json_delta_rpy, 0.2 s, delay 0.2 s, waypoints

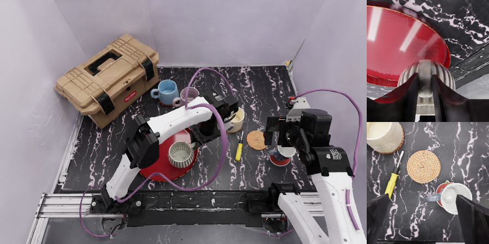R 209 -305 204, 77 0 -64, 0 -100 -1, 90. L 205 -11 121, -4 8 -100, -86 -51 -1, 16. Camera -126 22 852, 51 2 -86, 0 -100 -3

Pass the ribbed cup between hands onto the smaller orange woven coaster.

{"right": {"position": {"x": 0.1, "y": 0.0, "z": 0.1}, "rotation": {"roll": 0.0, "pitch": -0.3, "yaw": 0.0}, "grip": 0.96}, "left": {"position": {"x": 2.0, "y": 22.0, "z": 0.0}, "rotation": {"roll": -0.2, "pitch": 0.6, "yaw": 24.1}, "grip": 0.00}}
